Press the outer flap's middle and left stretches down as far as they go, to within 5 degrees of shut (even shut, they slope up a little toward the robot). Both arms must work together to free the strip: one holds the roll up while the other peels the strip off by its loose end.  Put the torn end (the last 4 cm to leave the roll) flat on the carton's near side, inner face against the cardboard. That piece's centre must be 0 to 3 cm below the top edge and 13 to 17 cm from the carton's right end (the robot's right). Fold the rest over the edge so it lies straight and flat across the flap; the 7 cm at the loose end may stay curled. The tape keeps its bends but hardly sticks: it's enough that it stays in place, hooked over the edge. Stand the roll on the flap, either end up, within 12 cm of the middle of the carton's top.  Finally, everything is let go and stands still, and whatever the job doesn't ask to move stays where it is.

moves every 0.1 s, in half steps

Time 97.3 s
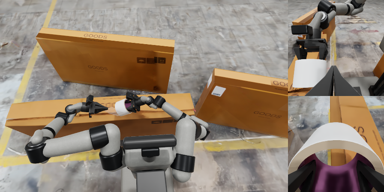C559 R467761385414551495503513599058e576736332 L446727364597523504504501400000e401667291

R494492500414550497531 L472458458522486503500
R492494498414550497531 L473458456520486503500
R490494497416550499531 L475462448522486503500
R488498495416548499531 L478468439522484503500
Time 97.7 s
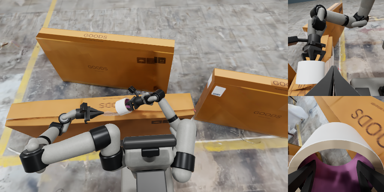C559 R467760385414551496535564568058e556749329 L442721354596521516513514402000e405658282

R488498495446530503531e387538475 L482480459516490503500
R494510502451524515531e413524473 L488480457516492503500
R501510510469516514531 L493486476512494503500
R498514500486506505531 L493492486506496502500
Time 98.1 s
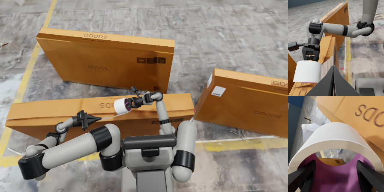C559 R465760386409542495536583543059e540755324 L441719346595521522518519404000e408654277

R504512498498500496531 L494490504506500502500
R504504500500500496531 L496492504
R502504500502500498531 L496494504
R502502500502500498531 L496494504
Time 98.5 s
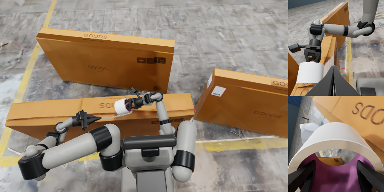C559 R466761386410543495538582543059e540755324 L441718346595521522518520404000e408654277

R502502498500500498531 L496496502
R498496500500500500531 L496498502
R496494500500500502531
R498498498500500502531
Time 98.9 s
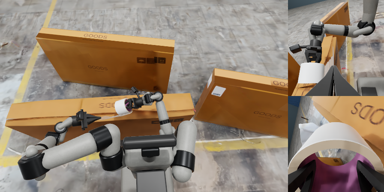C559 R466762386410544496538582543059e542755324 L441718347595521522518522404000e408654276

R500500498500500500531
R500500500500500500531
R500502500500500500531
R500500500500500500531
R500500500500500500531
R502502500540480502531 L500500502498500506500
R500502500578462505531 L500500504493500512500
R502508508577454490531e664400578 L500502504489502517500
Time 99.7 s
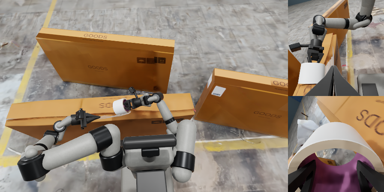C559 R463761385410543495530571564059e554750328 L440717347594526522516522404000e409653275

R503512516558454475531e589394591 L502504502487502515500
R494508530532466468531 L502504504487500515500
R480502537522476471531 L502506502487500515500
R467500522519472475531 L502504504487500517500
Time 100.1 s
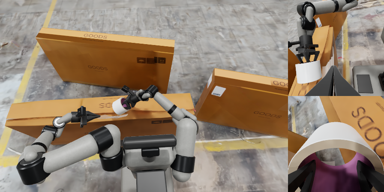C559 R461765389422561486523548584059e562732344 L439717348591537519513518402000e411650273

R467500520519472475531 L502506504487500517500
R468498528522474473531 L502504504489500515500
R466496528521474475531 L502506502487500515500
R464498526521472475530 L500506502487500517500
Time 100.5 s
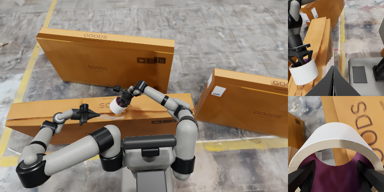C559 R456767392436575482516536592059e554719353 L439717349588546516511514402000e413648271

R466502526519472475530 L500506502487502517500
R468506526519472475530 L500508500487502515500
R466508526521472475530 L500508500487500515500
R467514524522472473530 L502508498487502517500
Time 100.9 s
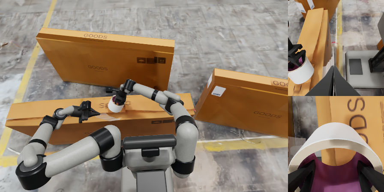C559 R451770397455587482503522598060e540706358 L439716351583555513509510401000e414647270

R465516522520472473530 L500506498487502517500
R465516522519472475530 L500508498487502517500
R465516520519472475530 L498508498487502517500
R467522518517474475530 L500506498487502517500
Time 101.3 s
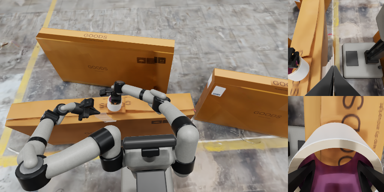C559 R446775402475596488488510599060e522698356 L439716352576564508506505400000e415646269

R469522514515476479529 L500508496487500515500
R472516504511482485529 L500508494489500511500
R478518493502492494529 L498510494492500508500
R486518493498498500529 L498508494494500504500
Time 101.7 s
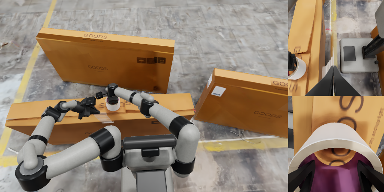C559 R442780405487599494477503597061e506695350 L439716353572569505506502400000e415645269

R494520496498498500529e498522500 L500508494
R498518496500500498529e506526502 L500508494
R496512494498500500529 L500510494
R500510498498500500529 L502508496
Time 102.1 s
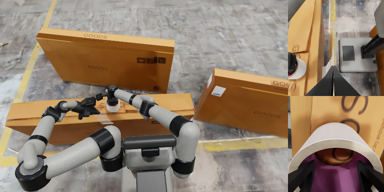C559 R442783404488599493477504597061e506699350 L438716352571570505506501400000e415645269

R498508500500500500529 L502504498
R496510496500500502529e508520502
R496510498500500500529e510524503
R500510500500500500529
